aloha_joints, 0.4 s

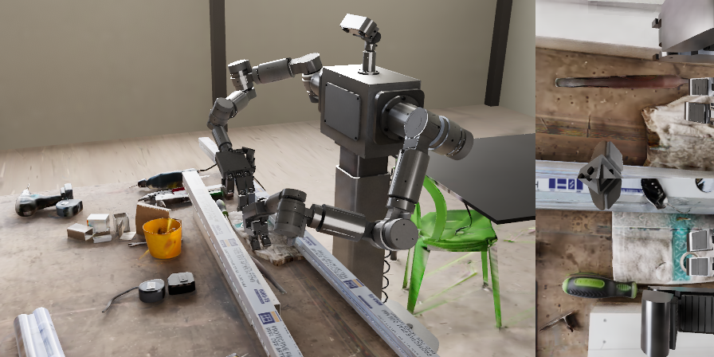R joints -21 50 7 -88 -43 -44 107, 348 -202 89, -26 -20 -95, -50 -81 31, 92, tips -59 -43 148, -88 -147 147, -64 -168 144, -6 -90 63. L joints -117 -70 -74 87 -82 -83 -115, 374 172 75, -28 36 -89, 48 -75 -46, 92, tips -59 63 141, -79 166 130, -59 194 128, -11 105 33. Camera 943 1678 861, -32 -88 -34, -94 34 0
[-2.041, -1.228, -1.287, 1.516, -1.427, -1.455, -2.007, 0.72, -0.059, 0.063, 0.141, -0.079, 0.166, 0.130, -0.059, 0.194, 0.128, -0.011, 0.105, 0.033, -0.360, 0.875, 0.118, -1.540, -0.751, -0.776, 1.871, 0.74, -0.059, -0.043, 0.148, -0.088, -0.147, 0.147, -0.064, -0.168, 0.144, -0.006, -0.090, 0.063]

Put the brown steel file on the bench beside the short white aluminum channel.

[-2.041, -1.274, -1.267, 1.485, -1.397, -1.423, -1.998, 0.74, -0.059, 0.063, 0.141, -0.079, 0.165, 0.130, -0.058, 0.194, 0.128, -0.011, 0.105, 0.033, -0.360, 0.875, 0.118, -1.540, -0.751, -0.776, 1.871, 0.75, -0.059, -0.044, 0.148, -0.087, -0.147, 0.147, -0.064, -0.167, 0.144, -0.006, -0.090, 0.063]
